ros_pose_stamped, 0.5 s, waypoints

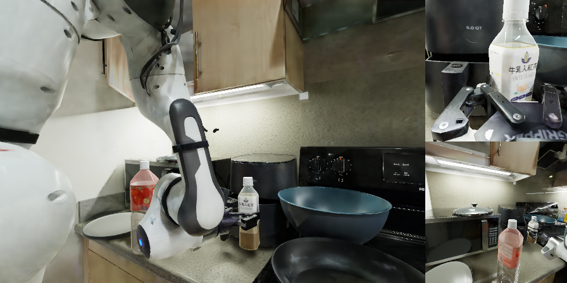R 576 -55 90, 95 -31 -6, -31 -95 2, 66. Camera -39 -291 316, 86 51 0, 51 -86 -1
pose: {position: {x: 0.5763, y: -0.0552, z: 0.0903}, orientation: {x: 0.720, y: -0.108, z: 0.676, w: 0.114}}
gripper: {position: 0.0661}

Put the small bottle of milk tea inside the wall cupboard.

pose: {position: {x: 0.5775, y: -0.0093, z: 0.2245}, orientation: {x: 0.771, y: -0.088, z: 0.588, w: 0.226}}
gripper: {position: 0.0276}
